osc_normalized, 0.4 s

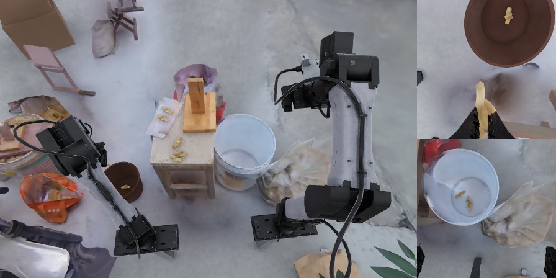R 277 -275 312, 46 -1 -89, 0 -100 1, 94. L 328 441 -47, -6 -5 -100, 100 1 -7, 9. Camera -141 19 834, 53 -3 -85, -10 -100 -2

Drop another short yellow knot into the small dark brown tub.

[0.000, 0.000, 0.000, 0.000, 0.000, 0.000, -1.00, -0.023, 0.068, -0.436, -0.003, 0.007, 0.001, 0.83]
